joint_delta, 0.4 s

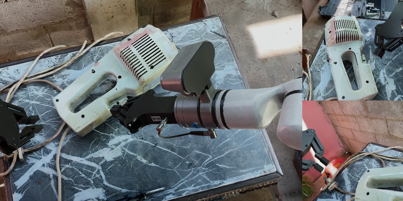R joints 32 93 -102 -111 -115 -61 197, 388 10 90, 40 72 -57, 67 -65 -35, 3. L joints -45 -64 97 73 69 87 -123, 387 148 129, 13 -66 -74, -98 -19 0, 13. Camera 119 21 790, 36 -10 -93, -26 -96 0

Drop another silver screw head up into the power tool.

R410562452530524669251497 L500500500500500500500499
